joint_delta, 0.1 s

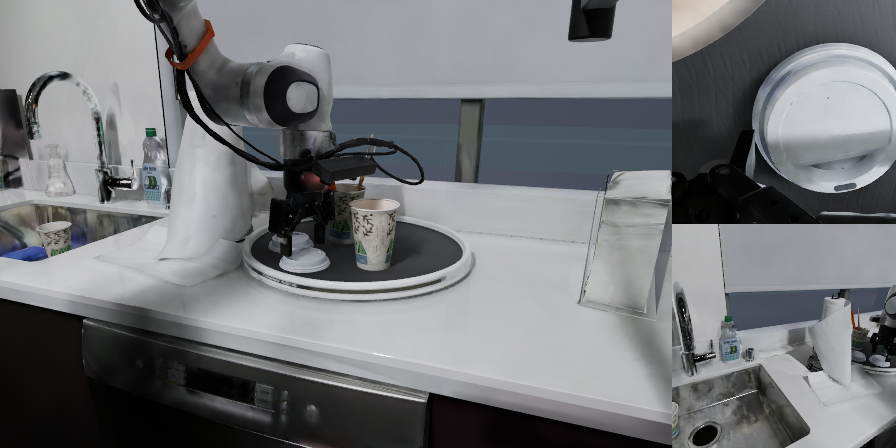R joints -31 28 19 -109 -10 135 -87, 605 -137 44, -2 4 -100, -98 18 3, 84. Camera -49 -541 310, 86 44 -27, 46 -89 0

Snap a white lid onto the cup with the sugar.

R509500488482475532517501
